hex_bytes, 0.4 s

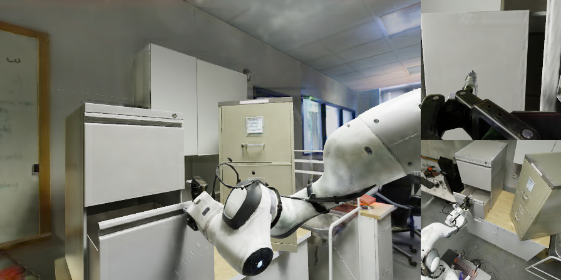R -81 166 684, -49 -17 85, -13 98 12, 88. Camera 545, 0 -2 100, 100 2 0

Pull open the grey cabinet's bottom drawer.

80798E7F080A7F880C000
